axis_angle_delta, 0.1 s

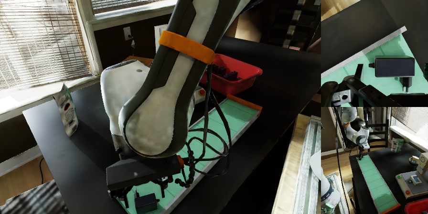R 382 346 67, -20 15 -97, 61 79 0, 88. Camera 191 502 535, 51 -63 -59, -80 -60 -4

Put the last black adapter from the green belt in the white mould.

position: 0.0 0.0 0.0; gripper: 4.8
